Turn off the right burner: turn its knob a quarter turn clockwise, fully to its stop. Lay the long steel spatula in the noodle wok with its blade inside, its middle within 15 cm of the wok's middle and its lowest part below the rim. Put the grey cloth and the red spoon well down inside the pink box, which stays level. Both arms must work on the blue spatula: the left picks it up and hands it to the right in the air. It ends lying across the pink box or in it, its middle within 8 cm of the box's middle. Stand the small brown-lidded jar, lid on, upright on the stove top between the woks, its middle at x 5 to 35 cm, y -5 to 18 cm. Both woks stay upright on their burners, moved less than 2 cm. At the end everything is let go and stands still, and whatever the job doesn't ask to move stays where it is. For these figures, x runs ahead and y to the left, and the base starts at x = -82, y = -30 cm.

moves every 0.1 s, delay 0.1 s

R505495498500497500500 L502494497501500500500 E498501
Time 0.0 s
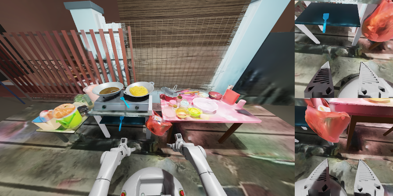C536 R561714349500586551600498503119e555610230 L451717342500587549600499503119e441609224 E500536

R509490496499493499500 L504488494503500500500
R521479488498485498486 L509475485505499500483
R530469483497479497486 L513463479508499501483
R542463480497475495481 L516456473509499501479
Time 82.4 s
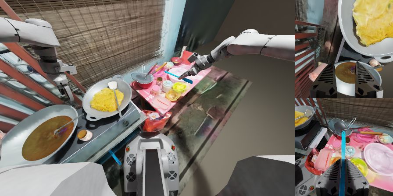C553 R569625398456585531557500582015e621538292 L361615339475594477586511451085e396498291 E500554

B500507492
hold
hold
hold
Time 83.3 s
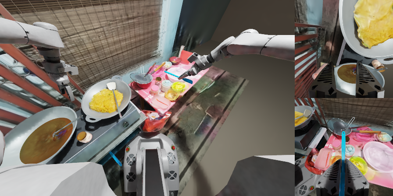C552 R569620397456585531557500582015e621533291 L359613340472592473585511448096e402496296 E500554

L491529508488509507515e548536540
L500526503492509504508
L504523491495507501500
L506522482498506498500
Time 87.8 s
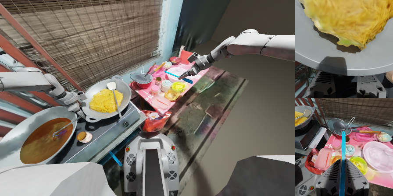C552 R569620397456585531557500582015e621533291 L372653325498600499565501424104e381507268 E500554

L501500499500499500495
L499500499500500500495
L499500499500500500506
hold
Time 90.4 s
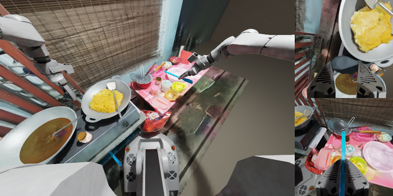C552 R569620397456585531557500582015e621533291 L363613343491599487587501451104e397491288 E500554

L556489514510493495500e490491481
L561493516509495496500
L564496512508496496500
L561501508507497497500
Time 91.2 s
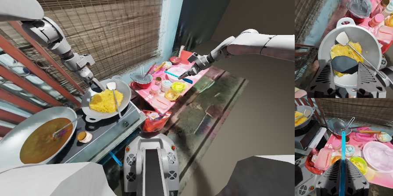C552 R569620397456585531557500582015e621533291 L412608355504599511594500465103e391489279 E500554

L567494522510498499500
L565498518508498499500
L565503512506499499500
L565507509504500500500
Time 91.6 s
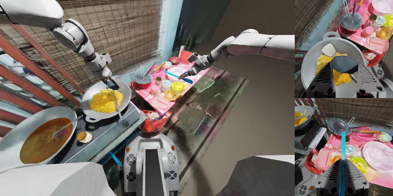C552 R569620397456585531557500582015e621533291 L439608363506597523595502469103e397485285 E500554

L566510506503501501500
L566512504503502501500e533505532
L567515501501503502500e539507533
L566520497499503502500
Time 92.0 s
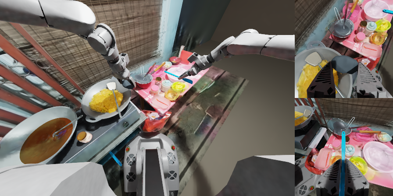C552 R569620397456585531557500582015e621533291 L465611367505596527595504468103e410484297 E500554

L565521497499503503500
L565521497498503504500
L566522496498504504500
L567522496498505504500
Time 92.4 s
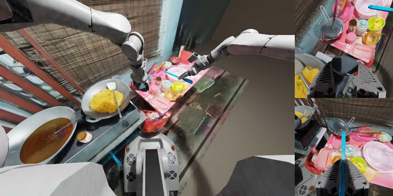C552 R569620397456585531557500582015e621533291 L491618367502597525593507464103e431488309 E500554

L563524495498504504500e572518510
L559527494498504504500e571522504
L551532496498504503500
L543537496498503502500
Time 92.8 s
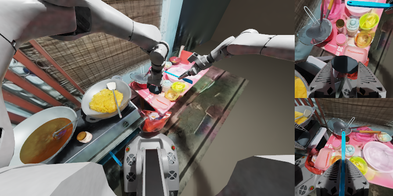C552 R569620397456585531557500582015e621533291 L515628368498597523591511460103e457496314 E500554

L533544496
L525549498
L518549498
L515546497
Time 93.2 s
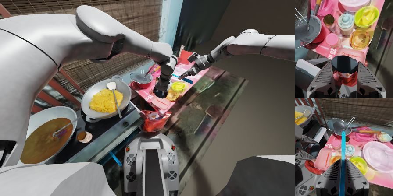C552 R569620397456585531557500582015e621533291 L526645369497597522590512458103e473511314 E500554

L511534496
L508522496e510525495
L504510497e502515498
L500506495
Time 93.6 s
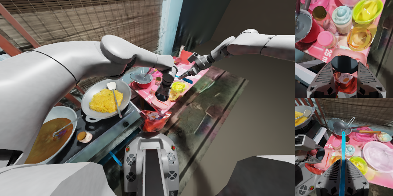C552 R569620397456585531557500582015e621533291 L530656370498598522590512458103e480522312 E500554

L500501498
L500500500
hold
hold
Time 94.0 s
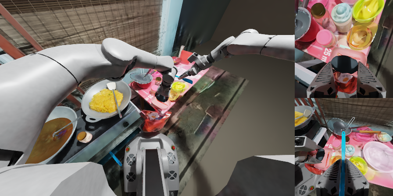C552 R569620397456585531557500582015e621533291 L530657369497598521590512458103e480523311 E500554

hold
hold
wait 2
L501508499
L502516497500498500500
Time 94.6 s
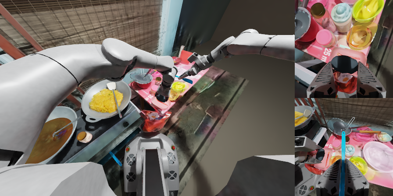C552 R569620397456585531557500582015e621533291 L530657369497598522590512458103e481524311 E500554

L504526495
L505531496500497499500
L504531495e512529488
L503529496
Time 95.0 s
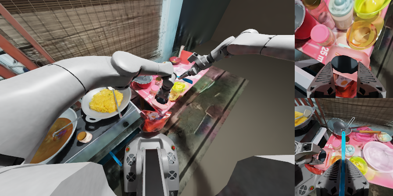C552 R569620397456585531557500582015e621533291 L531667369497597522591512461103e485532308 E500554

L501526492
L502519494
L503510496499500500514
L502504497499500500513
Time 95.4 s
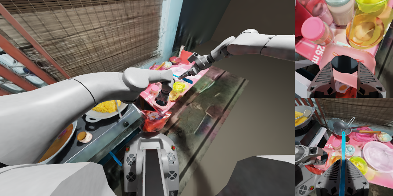C552 R569620397456585531557500582015e621533291 L531675368497598522591512461105e492540302 E500554

L502501498499500500507e498500502
Le496499504
L499502498
hold
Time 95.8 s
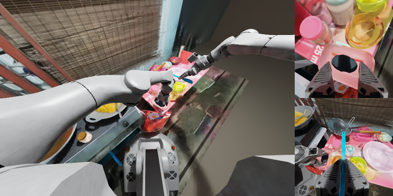C552 R569620397456585531557500582015e621533291 L531676368497598522592511461114e493541300 E500554

L502500499
hold
Le497499503
Le497499503
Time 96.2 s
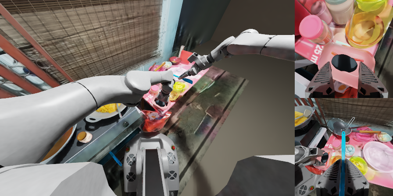C552 R569620397456585531557500582015e621533291 L531676368497598521592511461114e493541300 E500554

Le497499503
L500492499
L500485498
L500470497
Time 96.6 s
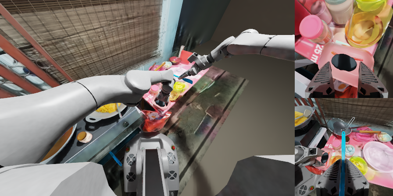C552 R569620397456585531557500582015e621533291 L532674367497598520592511461114e491540302 E500554

L500460495e436466549
L495447498e437461543
L492442500e451459529
L485443504
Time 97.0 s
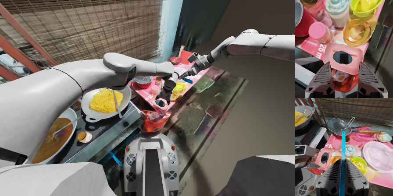C552 R569620397456585531557500582015e621533291 L533660363497598520591511460114e476529313 E500554

L481442504
L474440503
L469440503e464443502
R495504495 L461444503
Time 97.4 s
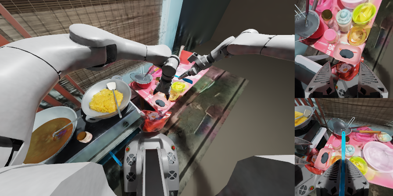C552 R569620397456585531557500582015e621533291 L525638360497598519591510460114e460513317 E500554

R490507491 L458448502
R479517479499501499500 L449459497
R470525470498502498500 L444465495
R463530461497502499500 L440470493e448462479
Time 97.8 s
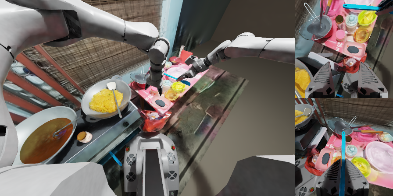C552 R563624392458585532558499581015e623534288 L507620358497598520591511460114e442495314 E500554

R461533458 L438473492e449463474
R461534457498501498500 L440470492
R460535456497501498500 L439472491
R464530461 L447477491
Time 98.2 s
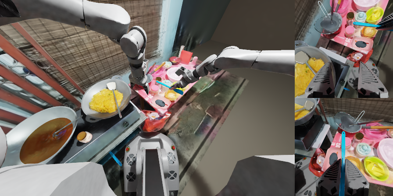C552 R548636377460586531560499580015e624538285 L482610352497598521591511461114e423484304 E500554

R469526466498500499500 L456480492e467480468
R479518477 L470486495e484479475
R486513483 L484486501
R494507491 L493492501
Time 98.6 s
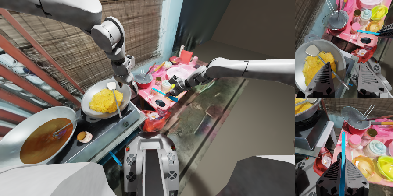C552 R538644366461587530561499579015e623541285 L467604349497598520592511461114e411478294 E500554

R496503495 L497497500
R498501498
R498501498
R498501498
R498501498
R498500498
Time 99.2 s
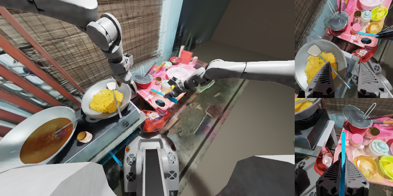C552 R537645365461587530561499580015e623542285 L466603349497598521592511461114e410477292 E500554

R499500499
Re499505500
hold
R502502498
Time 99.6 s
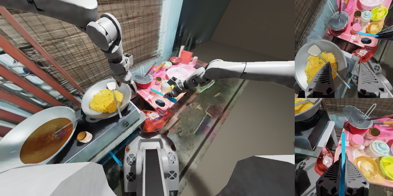C552 R536645365461587530561500579015e623542285 L465603349497598521592511461114e410477292 E500554

hold
R501499501
hold
R500499502
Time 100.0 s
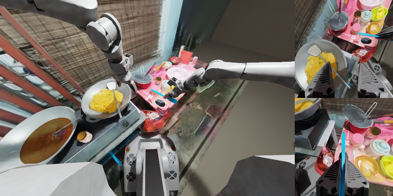C552 R536646364461587530561500580015e623543285 L465603349497598521592511461114e410477292 E500554

hold
hold
hold
R500506501
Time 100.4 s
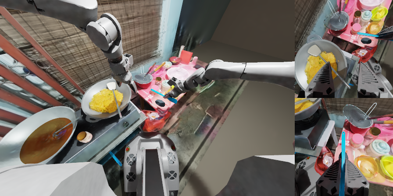C552 R536646365461587530561500580015e623543285 L465603349497598521592511461114e410477292 E500554

R500512501500501500500
R497524500
R497533500
R497536499
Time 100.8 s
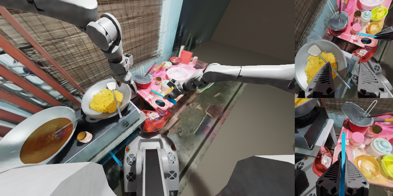C552 R536650365462587530561499579015e622545285 L465603349497598521592511461114e410477292 E500554

R497535500
R497528498
R497522497
R497516498
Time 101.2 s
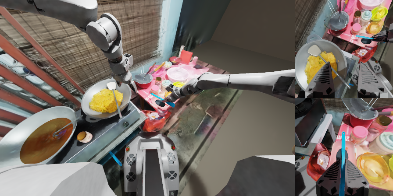C552 R536664366462587530561499579015e619550287 L465603349497598521592511461114e410477292 E500554

R498513497
R498507497
R498503498
R498501499
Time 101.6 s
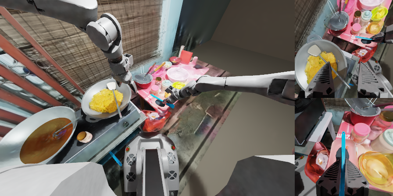C552 R536667366462587530561500579015e618552287 L465603349497598521592511461114e410477292 E500554

R498501499
R499501499
R499501499
hold
R499501499500501500520
R500501499500501500520
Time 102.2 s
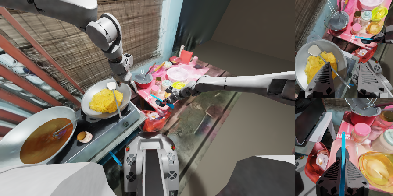C552 R536668366462587530561500579018e618552287 L465603349497598521592511461114e410477292 E500554

R499500499499500500513
hold
hold
hold
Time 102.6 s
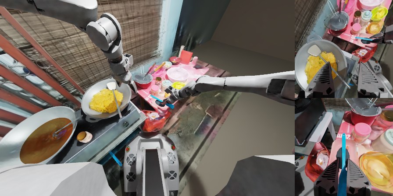C552 R535668365462587530561500579033e618552287 L465603349497598521592511461114e410477292 E500554

hold
R503494498
R505488496
R512475493
R517465490
R519459489
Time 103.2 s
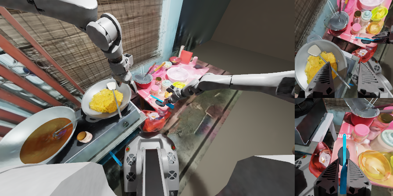C552 R538662362462588529561500579033e621549284 L465603349497598521592511461114e410477292 E500554

R519456490
R518458491
R517461492
R512472495
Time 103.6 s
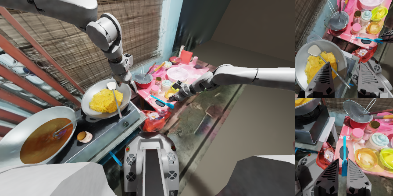C552 R545646357462588529561501579033e628541276 L465603349497598521592511461114e410477292 E500554

R508481499
R504491500
R501496501
R500498501
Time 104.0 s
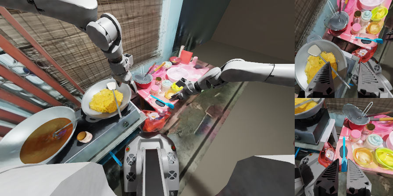C552 R548640355462588529562500579033e630539272 L465603349497598521592511461114e410477292 E500554

R500498502
R500498502
R500498502
R500498501
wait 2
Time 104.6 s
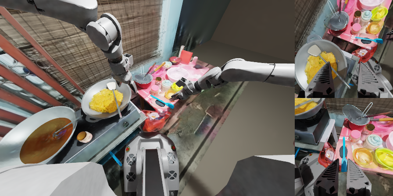C552 R548640356462588530562500579033e630539272 L465603349497598521592511461114e410477292 E500554

hold
hold
hold
hold
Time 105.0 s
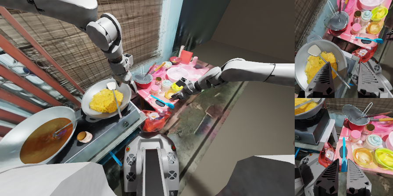C552 R548640356462588530562500579033e630539272 L465603349497598521592511461114e410477292 E500554

hold
hold
hold
hold
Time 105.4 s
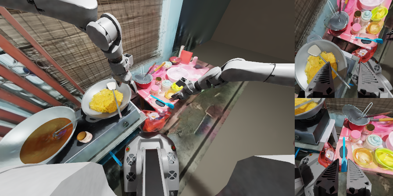C552 R548640356462588530562500579033e630539272 L465603349497598521592511461114e410477292 E500554

hold
hold
hold
hold
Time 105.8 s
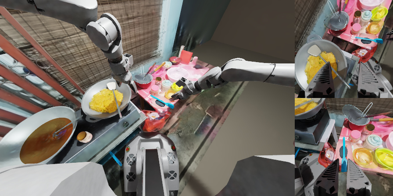C552 R548640356462588530562500579033e630539272 L465603349497598521592511461114e410477292 E500554

done
